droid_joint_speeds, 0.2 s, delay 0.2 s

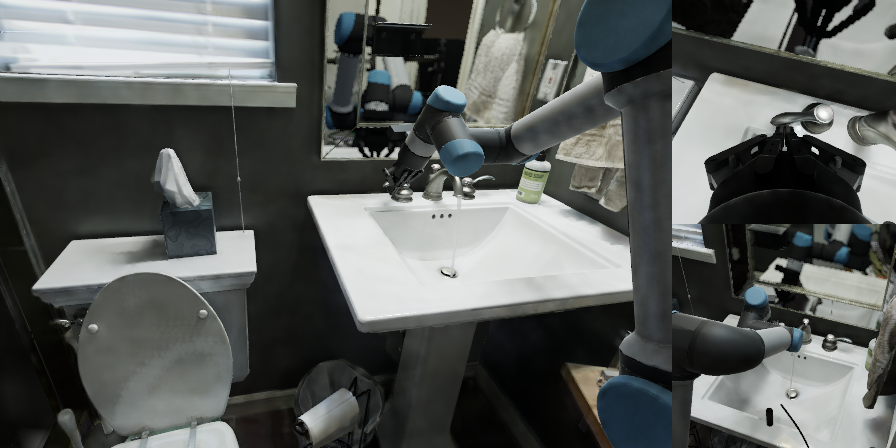R joints -186 -64 98 -153 -83 -12, 732 93 177, 49 7 -87, 14 -99 -1, 1. Camera -76 580 512, 83 -33 -44, -35 -94 5

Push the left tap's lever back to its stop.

[0.05, 0.05, -0.08, 0.01, -0.10, 0.18, 1.00]
